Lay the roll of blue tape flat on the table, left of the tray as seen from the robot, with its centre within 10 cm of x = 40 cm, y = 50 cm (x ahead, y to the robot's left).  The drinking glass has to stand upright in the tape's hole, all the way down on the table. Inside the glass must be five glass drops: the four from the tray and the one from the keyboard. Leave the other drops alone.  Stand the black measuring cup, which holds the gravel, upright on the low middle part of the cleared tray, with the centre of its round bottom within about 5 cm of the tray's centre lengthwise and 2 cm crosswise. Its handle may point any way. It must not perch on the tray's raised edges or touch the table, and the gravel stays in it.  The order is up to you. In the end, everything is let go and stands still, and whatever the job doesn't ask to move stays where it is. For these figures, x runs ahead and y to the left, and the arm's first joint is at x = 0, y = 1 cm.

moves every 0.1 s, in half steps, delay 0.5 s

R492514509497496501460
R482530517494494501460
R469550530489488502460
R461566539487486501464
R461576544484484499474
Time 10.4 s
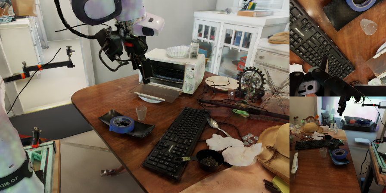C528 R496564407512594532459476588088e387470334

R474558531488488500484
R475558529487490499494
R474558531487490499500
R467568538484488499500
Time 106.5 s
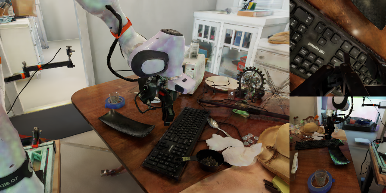C528 R520612406500599513490487599031e436475360

R557502451507500504500
R560502450508500505500
R564502443508502505500
R555502454507500504500
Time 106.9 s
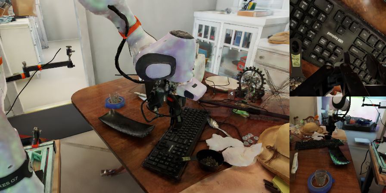C528 R527611396502599515494485599031e437475358

R559504452507500504500
R560508450508500505500
R564508448510500504500
R558508454510498504500
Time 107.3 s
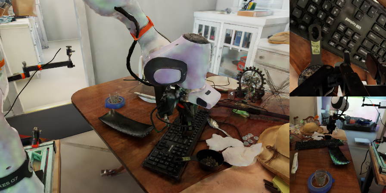C528 R534611387502598518498483598031e441476356

R551512461507496504500
R544514471507494504500
R539514480505494503500
R536514485505494503500
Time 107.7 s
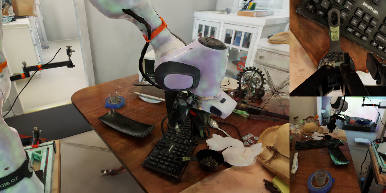C528 R541612378502598519502481598031e445478355

R532512487505494503500
R527510491505494503500
R526508493505492503500
R524506492505492503500
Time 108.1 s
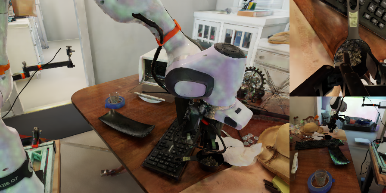C528 R547613370502598521503479598031e449481353

R524506492505494503500
R523506493505494503500
R518504497506494502500
R515502502506494502500
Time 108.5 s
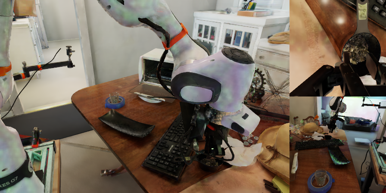C528 R550615367502598520504479598031e452483353

R511500505506494502500
R511500505505492503500
R510500506505492503500
R511500505505494503500
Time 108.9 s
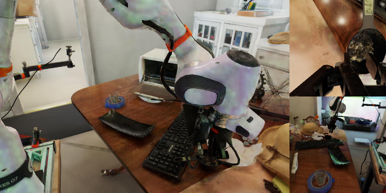C528 R552616365502598520504480598031e454484352

R511500505504496500500
R508500505
R504500505
R500500504
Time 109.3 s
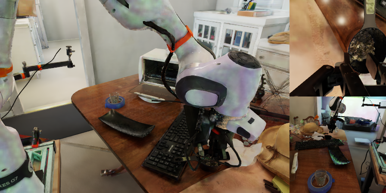C528 R552616364502598521503479598031e455484352

hold
hold
hold
hold
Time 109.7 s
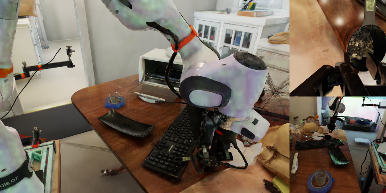C528 R554616365501597523501477597031e456485352

R500520493500496500500
R504542486500492500500
R505560489500494500500
R509570494
R512562500
R514550504
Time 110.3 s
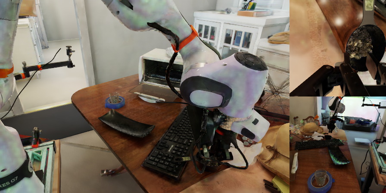C528 R554616365501597523501477597031e456486352

R514530504
R513514501
R513504499
R514500497
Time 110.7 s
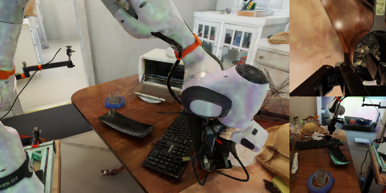C528 R553623364498597524499476597031e459488352

R512500496498500496468
R509502496498500496468
R507502497498500496471
R504504498498500499481
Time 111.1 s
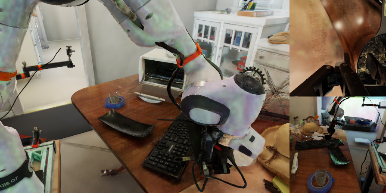C528 R553628365498597524498476597031e462491352

R501504498498500499491
hold
hold
hold
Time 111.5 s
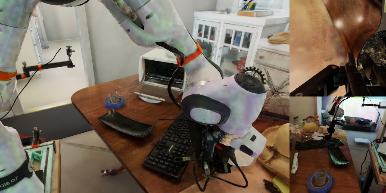C528 R554628365499597524498476597014e462491352

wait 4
R498480499
R498456499
R493428503
R489400507
R461400525501498503496
R431412542501494506496
R415432548501492506496
R400452553500490507496
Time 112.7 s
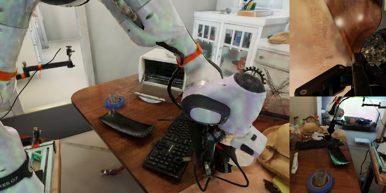C528 R555627364500597523497477597004e462490352

R395464554500490507496
R395468554500490504496
R397470555499490502496
R398470554499490502496
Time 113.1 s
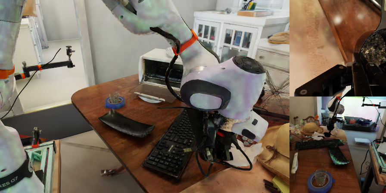C528 R554618368502597523494477597004e457486353

R398470554499490502496
R400470553499490502496
R400470553500490500496
R403470552500492500496
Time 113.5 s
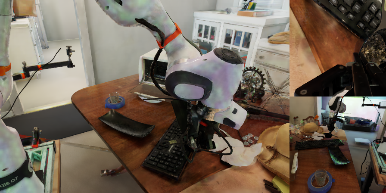C528 R543616377498597523487477596004e450482354

R401470551500492500496
R403470552500492500496
R404470551500492500496
R406472552500492500496
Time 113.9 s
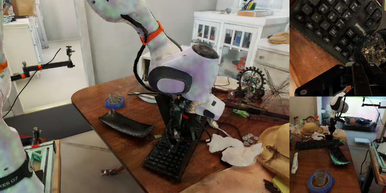C528 R531616386496597523480477595004e444478356

R405472553500492500496
R406472552500492500496
R406474552500492500496
R406474552500492500496
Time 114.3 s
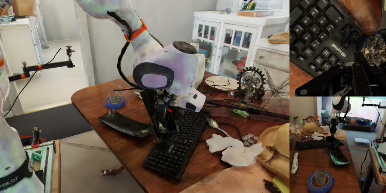C528 R519616396494597522473477594004e438475357

R409474551502492501496
R412480549502492501496
R420486544502494501496
R429490538502496501496
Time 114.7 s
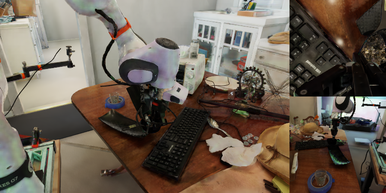C528 R507616405493597521467478592004e433473358

R441490529
R452494520
R463496514
R468498510
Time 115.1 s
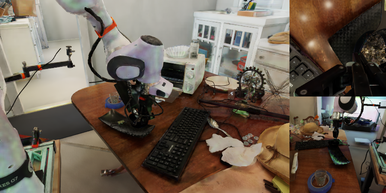C528 R495616414491597520460478589004e428472359

R473498509
R476500508
R477502509
R477502509
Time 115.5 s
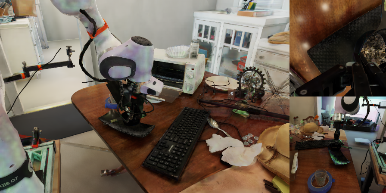C528 R488617419490597520456477587004e427472360

R477504509
R481500507
R485496505
R489492502
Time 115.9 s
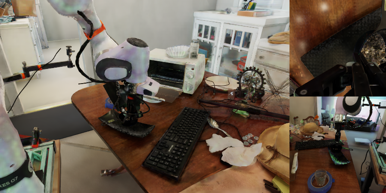C528 R485619420491597520456477587004e426472361

R491490504
R492490502
R493490500
R494490498
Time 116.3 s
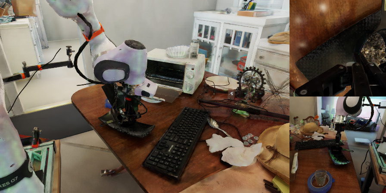C528 R484620421491597520456477587004e427472362

R495490497
R495492497
R497494498
R496498500
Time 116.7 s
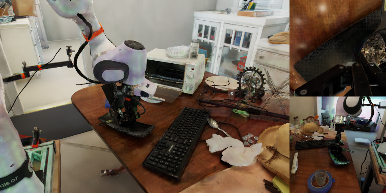C528 R483621422490597521459477588004e427472362

hold
hold
hold
hold
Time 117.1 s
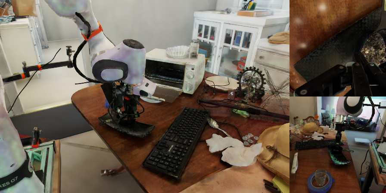C528 R483620422491597521459477588004e426472361

hold
hold
hold
R502510501
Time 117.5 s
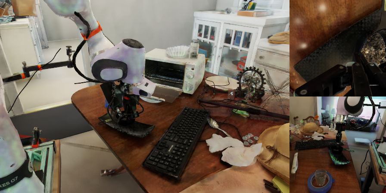C528 R482619422491597521459477588004e425471361

R501518503
R501524503
R501528503
R503532502499496497496
R505534503
R508534503500496496496
R510530504500496496496
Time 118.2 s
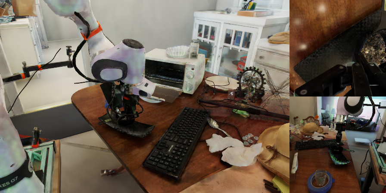C528 R482620422490597521460477588004e426472361

R511524502500496496496
R512518503500496496496
R514514504502496494496
R514512504502496494496
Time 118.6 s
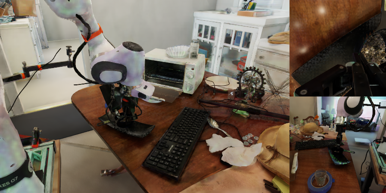C528 R480622422489597521460477589004e427472362

R514512504502494494496
R510512504
R508510503
R505506503
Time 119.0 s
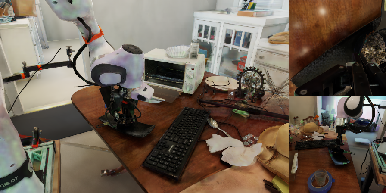C528 R480624422489597520461477589004e428473363

R503504502
R502504501
R502504501
R502504501
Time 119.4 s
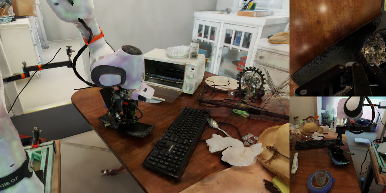C528 R481625422491597521458477588004e429473364

hold
hold
hold
R498504499
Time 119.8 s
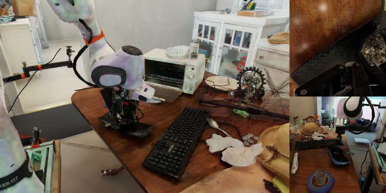C528 R482625422491597521457477588004e430473364

R498504499
R498504499
R498504499
R498504499499502502528
R498504499499502502528
R498504499499502502527
R500498500500502500517
R502490501500502500508
R502486501
R500488500
R498490499
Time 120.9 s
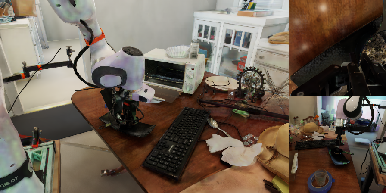C528 R481626422490597521458477588019e430474365

R496490495
R496492495
R494492494
R493496493
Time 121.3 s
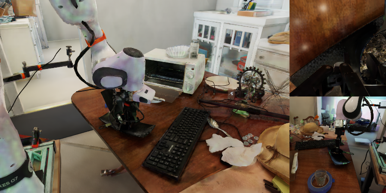C528 R482627423490597521458477588032e431474365

R495478490
R498460485
R501434484
R501416484
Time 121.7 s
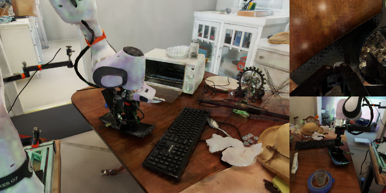C528 R483626423491597521459477588032e431474365

R498398489
R495390492
R494418494
R495452492
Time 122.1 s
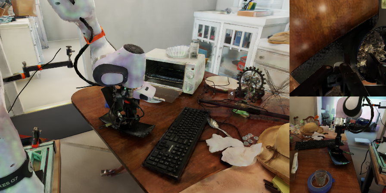C528 R482623422490597521459477588032e428473363

R498484489
R499504490
R501510491
R503508495
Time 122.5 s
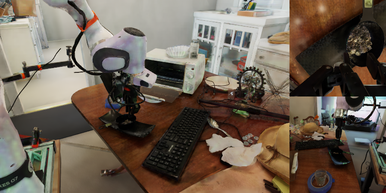C528 R483609422490597521459477588032e419469356

R506504499
R506502502
R505502503
R504502505
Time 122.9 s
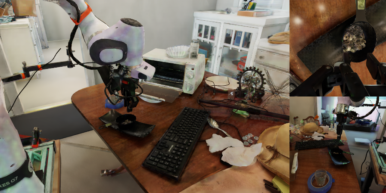C528 R481604422490597521459477588032e414468353

R504502505
R504502505
R504500505
R506500506
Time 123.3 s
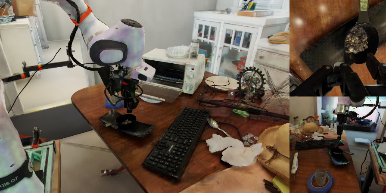C528 R482604421490597520459477588032e414468353

R506500506
R504500505
hold
hold
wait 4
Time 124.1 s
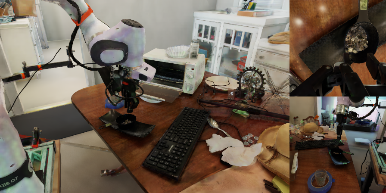C528 R482605421490597520459477588032e414468353

hold
hold
hold
hold
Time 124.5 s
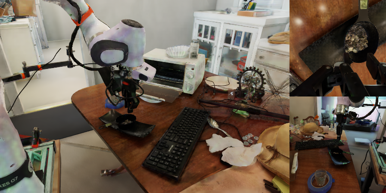C528 R482605421490597520459477588032e414468354

hold
hold
hold
hold
